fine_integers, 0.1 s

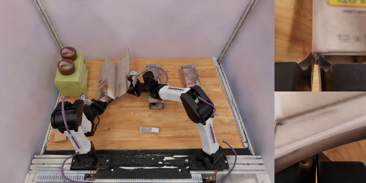R 395 120 89, 27 88 -40, 95 -30 -1, 0. L 337 271 45, 94 -19 -29, 9 -70 71, 6. Camera -177 42 951, 55 2 -83, 1 -100 -2
39549,12017,8923,-17701,-12833,-11536,0,33703,27071,4452,20303,6790,13716,646

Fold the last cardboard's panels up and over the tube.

39874,13033,8337,-17756,-12735,-11646,0,33344,27976,2490,23703,5371,15423,0
